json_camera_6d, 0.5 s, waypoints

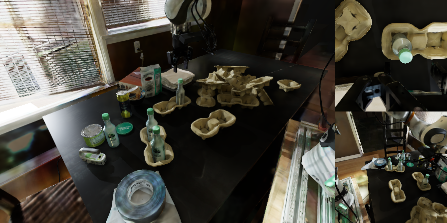R 65 -214 831, 5 81 58, -82 37 -45, 62. Camera 540, -4 -81 -58
{"arm": {"position": [0.065, -0.214, 0.831], "rotation": [0.574, 0.455, -0.680, -0.817, 0.365, -0.446], "gripper": 0.062}}

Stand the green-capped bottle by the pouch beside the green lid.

{"arm": {"position": [0.067, -0.145, 0.881], "rotation": [0.573, 0.466, -0.675, -0.819, 0.359, -0.447], "gripper": 0.061}}
